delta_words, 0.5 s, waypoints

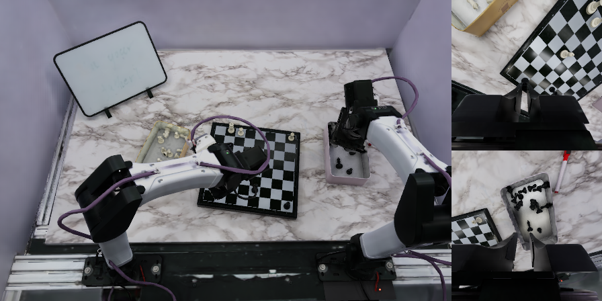R 339 855 494, 17 89 42, 93 0 -37, 31. L -13 879 371, -22 87 43, 83 -7 56, 12. Camera 953, 1 88 48, 100 -1 0

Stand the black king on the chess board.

R right 1 down 6 near 3 tipnear 1 close 1 L right 1 near 1 tipaway 0 close 12
